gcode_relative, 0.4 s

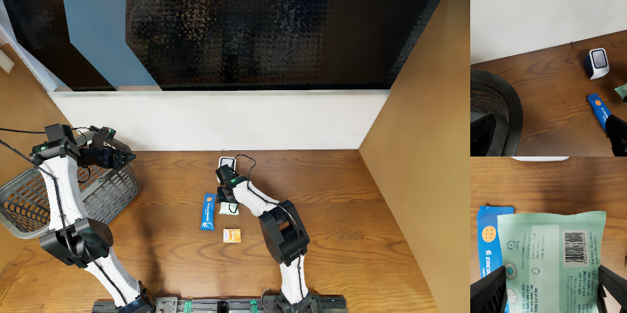R 399 -31 88, 33 12 -94, 0 -99 -13, 68. L 446 358 344, 63 -45 -63, -43 -88 19, 97. Camera -49 -47 916, 64 -1 -77, -2 -100 0

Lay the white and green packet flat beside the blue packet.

T1 G91 G1 X1.2 Y-2.3 Z-27.5 A-0.9 B0.3 C0.6 S57.9
T2 G91 G1 X2.2 Y16.2 Z-9.3 A4.6 B-0.2 C-2.4 S97.4
